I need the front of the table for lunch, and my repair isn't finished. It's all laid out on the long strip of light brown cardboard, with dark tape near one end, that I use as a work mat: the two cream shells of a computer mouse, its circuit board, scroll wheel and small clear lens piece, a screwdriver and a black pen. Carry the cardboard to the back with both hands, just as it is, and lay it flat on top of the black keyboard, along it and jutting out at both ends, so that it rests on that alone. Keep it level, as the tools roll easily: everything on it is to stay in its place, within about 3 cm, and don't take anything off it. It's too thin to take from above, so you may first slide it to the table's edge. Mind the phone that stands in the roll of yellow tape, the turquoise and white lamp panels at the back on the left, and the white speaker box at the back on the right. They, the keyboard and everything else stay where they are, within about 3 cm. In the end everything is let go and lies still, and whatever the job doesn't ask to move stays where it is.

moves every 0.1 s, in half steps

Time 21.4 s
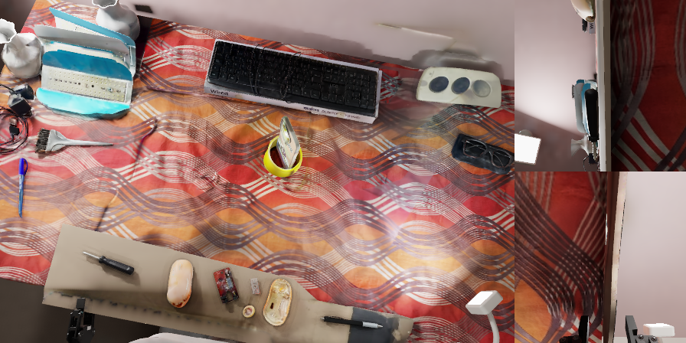C571 R574712214535500594500400500035e547634135 L419712244500500600501600500036e422636159

R500500506 L504500506
R500502504 L504500506
R502502504 L504502506
R500502504 L502502504
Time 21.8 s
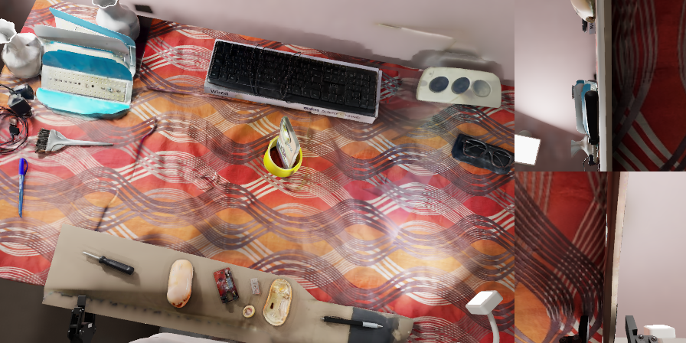C571 R574712215535500594500400500035e547634135 L420712245500500600501600500036e422636159

hold
hold
hold
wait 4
R500500500500500500465 L500500500500500500465
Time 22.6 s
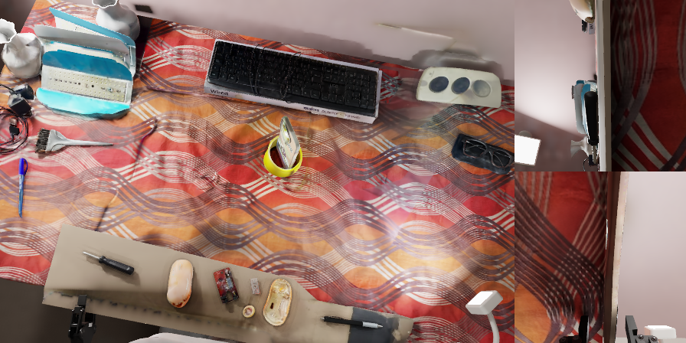C571 R574712215535500594500400500035e547634135 L420712245500500600501600500036e422636159

R500500500500500500465 L500500500500500500465
R500500500500500500478 L500500500500500500477
R500500498500500500493 L500500500500500500494
R500500498500500500493 L500500500500500500494
R500500500500500500493 L500500500500500500494
R500498500 L500498500
R500494498 L500494500
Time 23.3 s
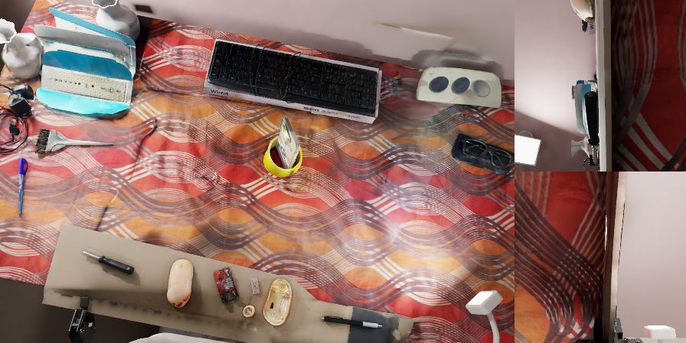C571 R574712215535500594500400500008e547634135 L420712245500500600501600500008e422636159

R500486500 L500486500
R502480502 L500480502
R502474504 L502474502
R502470506 L502470504
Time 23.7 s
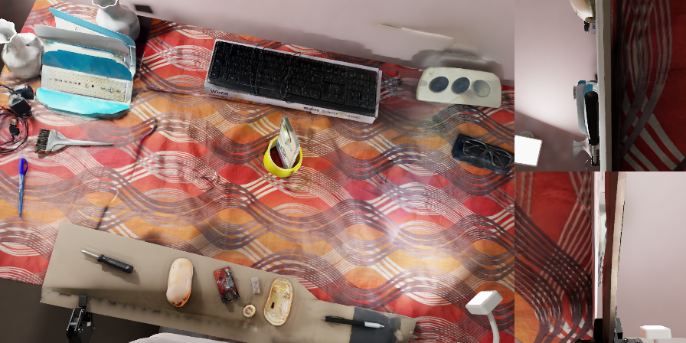C571 R574709215535501594501400501008e547631134 L420709246500500600500600500008e422634158

R502470506 L502470504
R502472508 L502472506
R502478508 L502478506
R502482506e512490495 L502482504
